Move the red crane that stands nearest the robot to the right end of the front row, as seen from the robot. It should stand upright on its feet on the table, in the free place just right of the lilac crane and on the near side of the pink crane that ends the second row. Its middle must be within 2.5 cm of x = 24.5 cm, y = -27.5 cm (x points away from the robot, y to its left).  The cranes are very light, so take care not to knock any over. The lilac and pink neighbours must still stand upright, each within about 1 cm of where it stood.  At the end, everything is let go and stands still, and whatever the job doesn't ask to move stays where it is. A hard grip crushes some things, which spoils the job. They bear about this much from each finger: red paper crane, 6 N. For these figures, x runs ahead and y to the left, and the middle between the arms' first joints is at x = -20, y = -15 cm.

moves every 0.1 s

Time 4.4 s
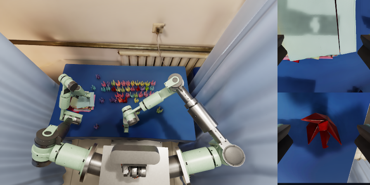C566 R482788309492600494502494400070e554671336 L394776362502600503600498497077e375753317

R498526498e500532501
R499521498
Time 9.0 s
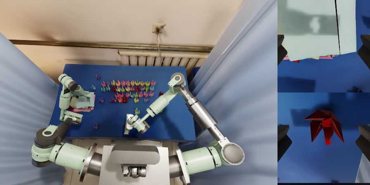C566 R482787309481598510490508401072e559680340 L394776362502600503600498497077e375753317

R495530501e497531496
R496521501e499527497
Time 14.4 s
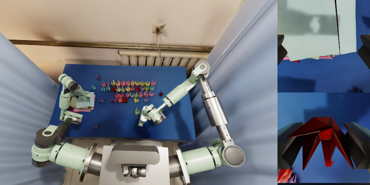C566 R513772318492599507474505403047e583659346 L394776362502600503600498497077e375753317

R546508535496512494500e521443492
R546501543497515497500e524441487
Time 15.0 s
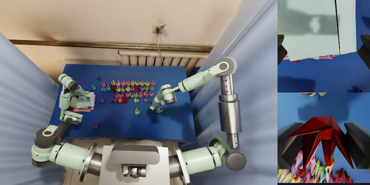C566 R537766347491599507441500419047e597625336 L394776362502600503600498497077e375753317

R514477542504513507500e515470482
R509485526502507504500e510483489
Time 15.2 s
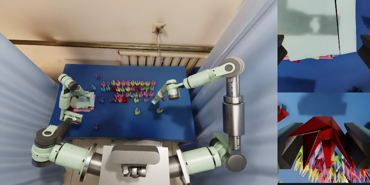C566 R540762355487599510435499424047e600620332 L394776362502600503600498497077e375753317

R503493510501503502500e504493496
R501498502
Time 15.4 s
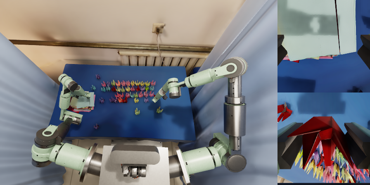C566 R541761356486598511433499425047e601619332 L394776362502600503600498497077e375753317

hold
hold
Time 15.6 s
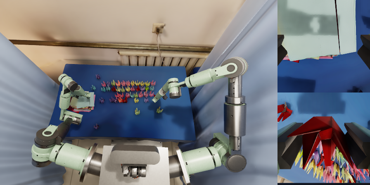C566 R541761356486598511433499426047e601619332 L394776362502600503600498497077e375753317

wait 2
R500504500
R500507500
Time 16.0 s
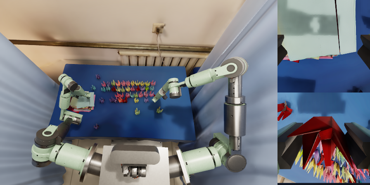C566 R541761357486598511433499426047e601619332 L394776362502600503600498497077e375753317

R500518501
R500530502
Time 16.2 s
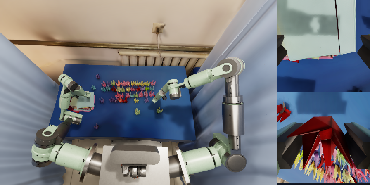C566 R541766357486598512433499426047e598621333 L394776362502600503600498497077e375753317

R500538503
R499542504
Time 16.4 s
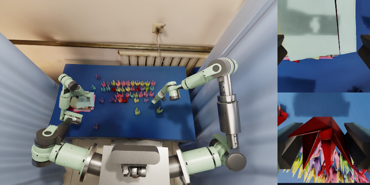C566 R541774358486598512433499426047e594626336 L394776362502600503600498497077e375753317

R498542504
R497540504
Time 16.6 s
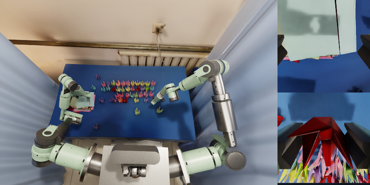C566 R540783359486598512433499426047e590633339 L394776362502600503600498497077e375753317

R496535505
R496530504
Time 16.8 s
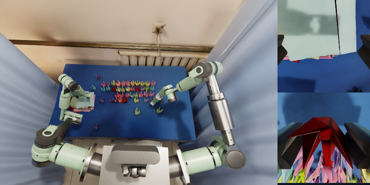C566 R539790361486598512433499426047e588639342 L394776362502600503600498497077e375753317

R497521504
R498514502
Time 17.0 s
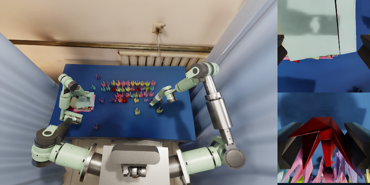C566 R539794361486598511433499426047e587642343 L394776362502600503600498497077e375753317

R498508501
R499503501
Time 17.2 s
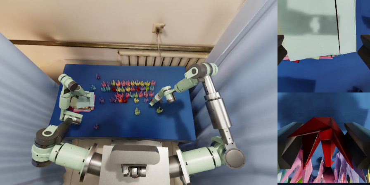C566 R539795362486598511433499425047e586643343 L394776362502600503600498497077e375753317

hold
hold
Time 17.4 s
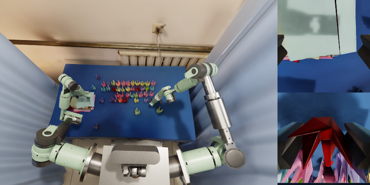C566 R539795362486598511433499425047e586644344 L394776362502600503600498497077e375753317

hold
hold
R500500500500500500510
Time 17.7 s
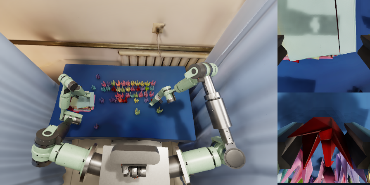C566 R539795362486598511433499425048e586644344 L394776362502600503600498497077e375753317

R500500500500500500510
R500500500500500500508
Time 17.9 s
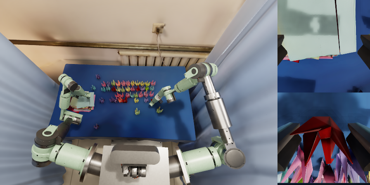C566 R539795362486598511433499425055e586644344 L394776362502600503600498497077e375753317

hold
hold
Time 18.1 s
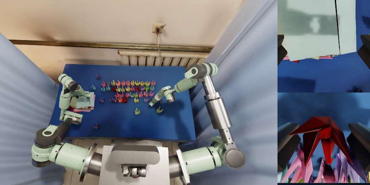C566 R539795362486598511433499425055e586644344 L394776362502600503600498497077e375753317

hold
R500497500
R501495500
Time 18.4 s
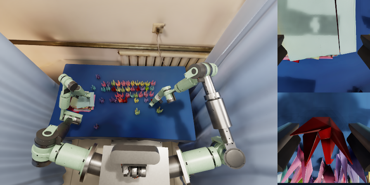C566 R539795362486598511433499425055e586643343 L394776362502600503600498497077e375753317

R502485498
R503475496
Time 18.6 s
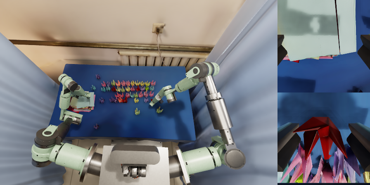C566 R539791361486598511434499425055e587640342 L394776362502600503600498497077e375753317

R504465494
R504459491
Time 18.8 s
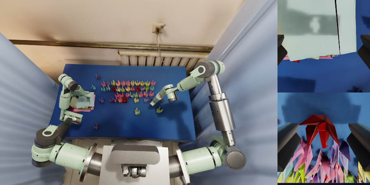C566 R540784359486598511434499425055e589633339 L394776362502600503600498497077e375753317

R503461488
R502464486
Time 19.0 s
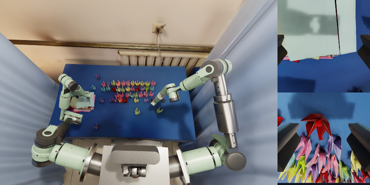C566 R541776356486598511433499425055e592626336 L394776362502600503600498497077e375753317

R501477490
R500489495
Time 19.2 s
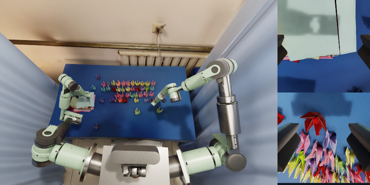C566 R540771354485598511434499425055e593623334 L394776362502600503600498497077e375753317

R500496497
hold
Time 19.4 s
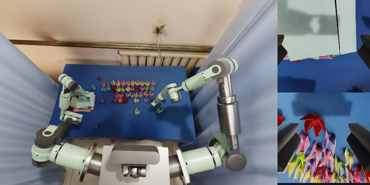C566 R541771353486598511434499425055e593622334 L394776362502600503600498497077e375753317

hold
hold
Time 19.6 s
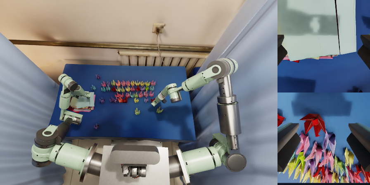C566 R541771353486598511434499425055e593622334 L394776362502600503600498497077e375753317

hold
hold
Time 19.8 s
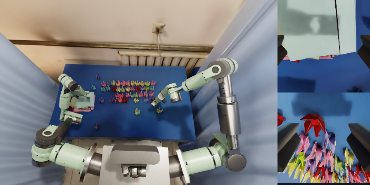C566 R541771353486598511434499425055e593622334 L394776362502600503600498497077e375753317

hold
hold
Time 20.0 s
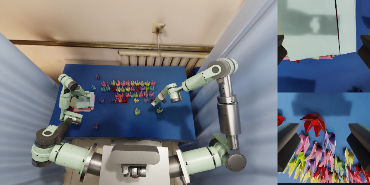C566 R541771353486598511433499425055e593622334 L394776362502600503600498497077e375753317

hold
hold
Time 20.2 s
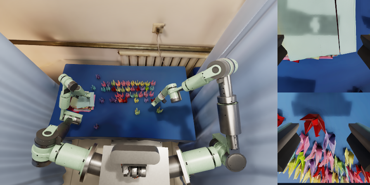C566 R541771353486598511433499425055e593622334 L394776362502600503600498497077e375753317

hold
hold
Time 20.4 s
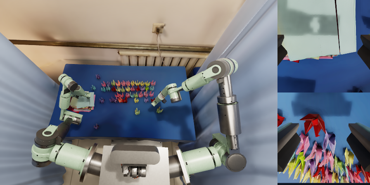C566 R541771353486598511433499425055e593622334 L394776362502600503600498497077e375753317

hold
hold
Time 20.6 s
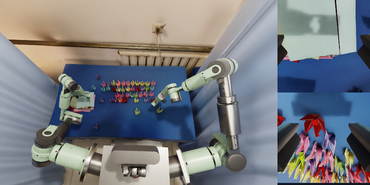C566 R541771353486598511433499425055e593622334 L394776362502600503600498497077e375753317

done
